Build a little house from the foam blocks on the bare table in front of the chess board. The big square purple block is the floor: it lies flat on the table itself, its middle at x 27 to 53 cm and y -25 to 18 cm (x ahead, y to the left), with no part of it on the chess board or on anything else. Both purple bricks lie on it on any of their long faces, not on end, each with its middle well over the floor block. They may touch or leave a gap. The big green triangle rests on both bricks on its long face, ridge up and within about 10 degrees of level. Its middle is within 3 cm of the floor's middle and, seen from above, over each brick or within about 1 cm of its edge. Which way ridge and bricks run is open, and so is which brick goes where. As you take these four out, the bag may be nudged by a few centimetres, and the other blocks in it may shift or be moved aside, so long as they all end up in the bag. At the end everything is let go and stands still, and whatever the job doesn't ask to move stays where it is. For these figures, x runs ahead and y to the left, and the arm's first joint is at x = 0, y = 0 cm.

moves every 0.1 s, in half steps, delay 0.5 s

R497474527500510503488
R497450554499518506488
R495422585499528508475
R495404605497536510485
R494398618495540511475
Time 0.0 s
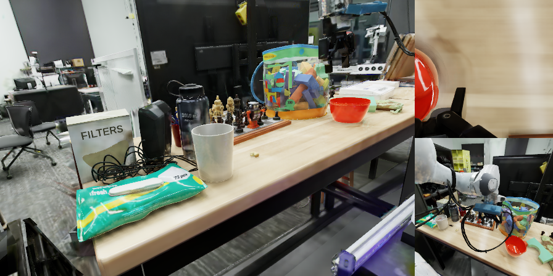C519 R601518438513599497415510448087e628430328

R493400626493542510485
R491404630493544510489
R490406633493544510495
R491420625493540510500
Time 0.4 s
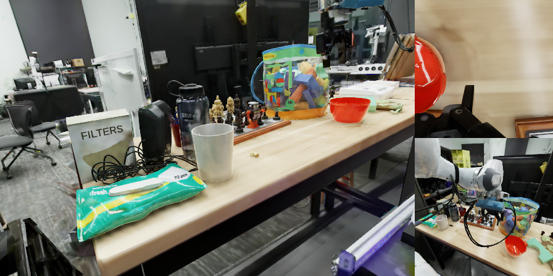C519 R601509446509600498410508456065e626429333

R493432616493536507500
R491440607493534507500
R490450606493532507500
R489458607493532507500
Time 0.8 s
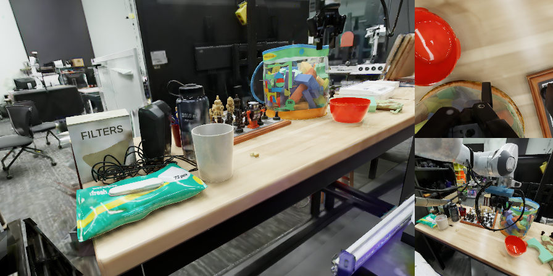C519 R600495463502600497403502474050e621428347

R490466609495534506500
R490484609495534506500
R487500608495534506500
R487512601496530505500
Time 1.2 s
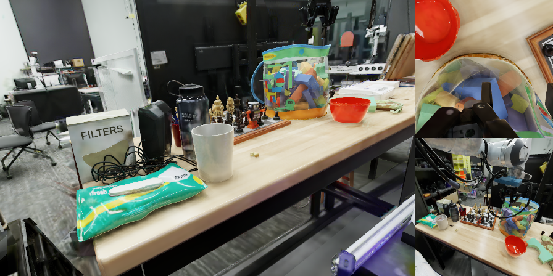C519 R599486478497600496401497490050e616430362

R490510579495524504500
R491514563497520502500
R492512550497518502500
R493510542497516502500
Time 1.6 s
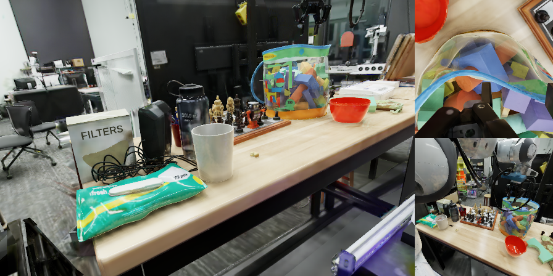C519 R598484493493600496400493505050e612434376

R494510536497514502500
R495508531497514502500
R496506525497512502500
R495502521498512501500
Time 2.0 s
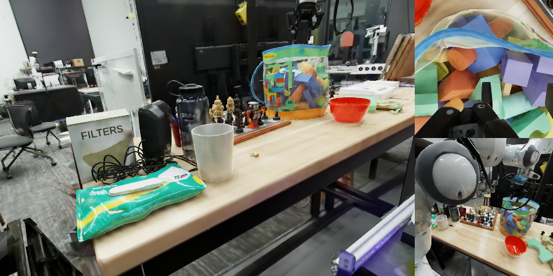C519 R596488503491600496401492514050e610440387

R496502518498510501500
R496502518500510503500
R496502518498510504500
R499498516500508503500
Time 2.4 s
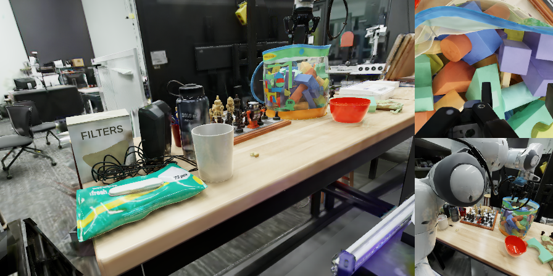C519 R595491508490599496402491519050e609443392

R501496512500508503500
R500494507500506503500
R499492506500506503500
R499492506
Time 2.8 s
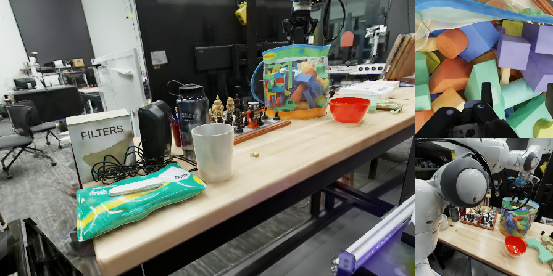C519 R595493510490599496403491521050e608444394

R499492506
R501494504
R501496502
hold
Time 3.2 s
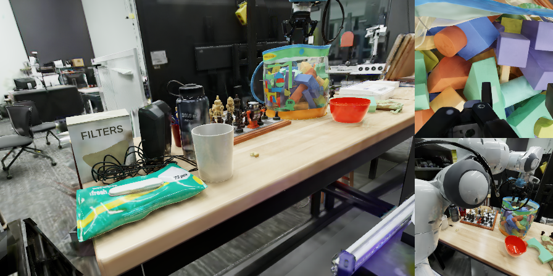C519 R595493510490599496403491522050e608445395

hold
hold
hold
hold
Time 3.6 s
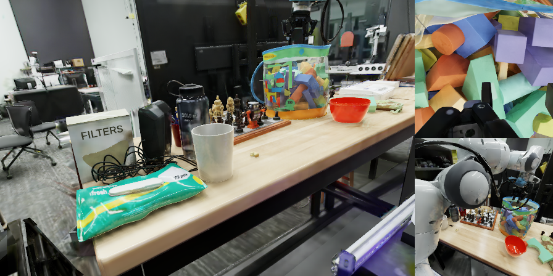C519 R595492511489599496403490524050e608446395

hold
R494530499491502504500
R489558498481504508500
R490562503481504508500
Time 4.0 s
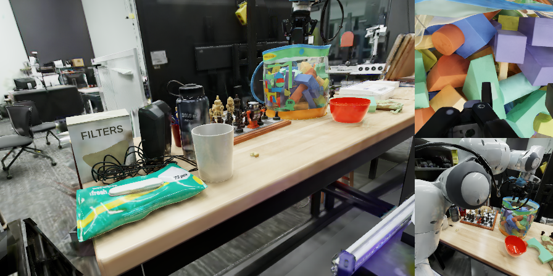C519 R595492511489599496404490524050e608446396

R489576508480506507500
R486580508479506508500
R483574507480506507500
R481568508483504507500
R485556506489502505500
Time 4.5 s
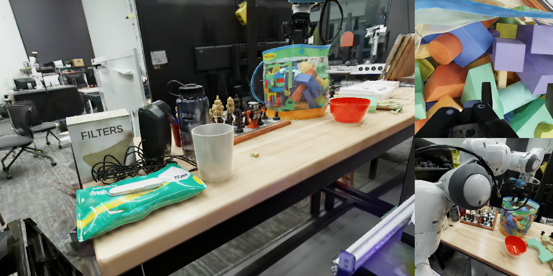C519 R594498510485598489404489526050e608449399

R484544502494502502500
R486534498
R486526495
R488522494
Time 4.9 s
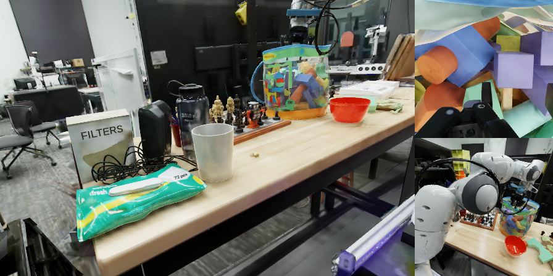C519 R592510511482596479405488530050e608454405

R489524495
R489522495
R488520494
R490512493
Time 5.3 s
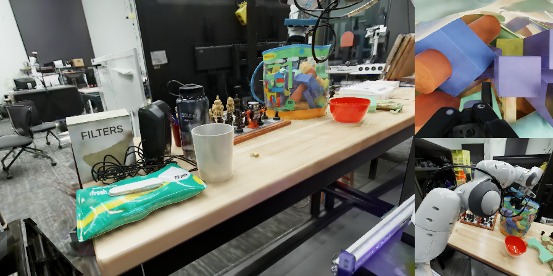C519 R591516511481595475406489531050e608458407

R490506493
R493502493
R493500493
R493498493
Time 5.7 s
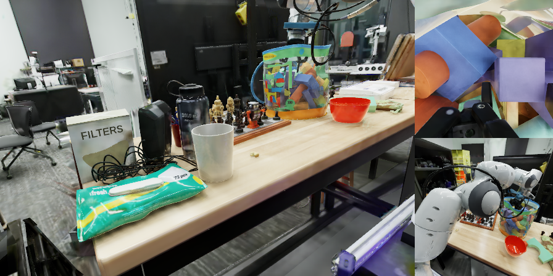C519 R590519511481595475406489531050e608458408

R495500489
R498504487500500500460
R503512488497500500460
R506514491497500500460
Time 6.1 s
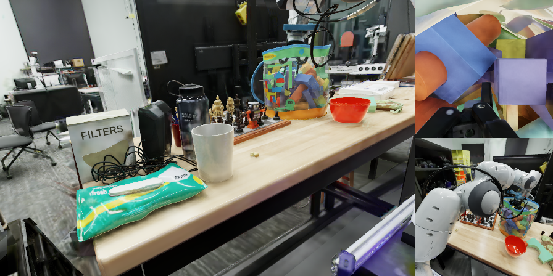C519 R590520511481595476406489532050e608457407

R508514497497500500463
R506508498499500498468
R506506501499498498468
R506506501499498498468
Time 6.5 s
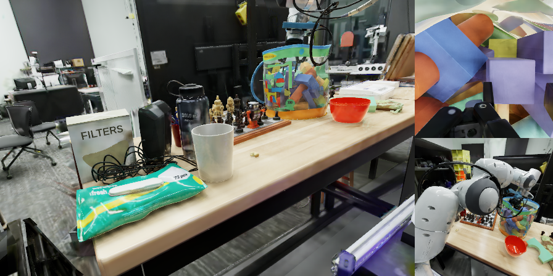C519 R588518510480595478406487531037e607455405

R506506501
R506506501
R506506501
R506506501
